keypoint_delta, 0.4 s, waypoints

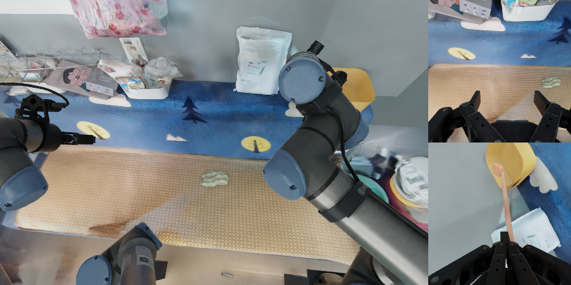R 239 440 505, 34 54 77, -51 79 -33, 0. L -444 558 335, 3 88 47, 100 1 -8, 88. Camera 1510, -4 87 49, 100 5 0

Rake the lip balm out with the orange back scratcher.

R523527566543482484546476494
